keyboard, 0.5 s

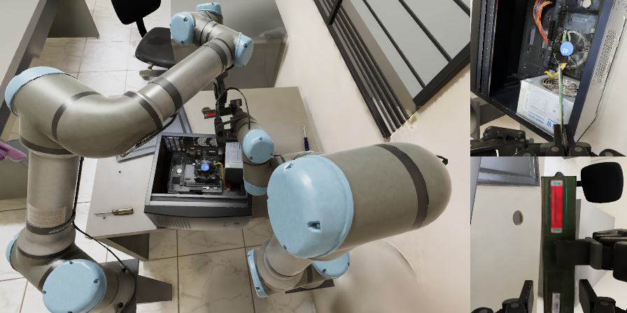R 35 682 574, -21 53 82, -14 -85 51, 46. L -4 679 579, 13 85 -52, -21 53 82, 3. Camera 980, 6 87 50, 100 -6 0

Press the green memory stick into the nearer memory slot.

R> d46 r32 s18 q3 L> x3
